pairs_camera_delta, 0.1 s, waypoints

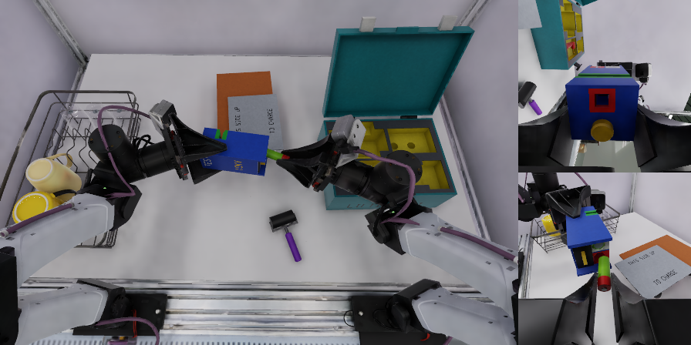R 50 -29 577, -91 -41 9, 40 -80 44, 17. L -73 -35 573, 92 -33 20, 3 -45 -89, 60. Camera 728, 0 -43 -90

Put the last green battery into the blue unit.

R: position x=+0 y=+0 z=+0 rotation rx=+0.0 ry=+0.1 rz=+0.5 grip=-15 | L: position x=+0 y=+1 z=+1 rotation rx=-0.1 ry=+0.0 rz=+0.0 grip=-20
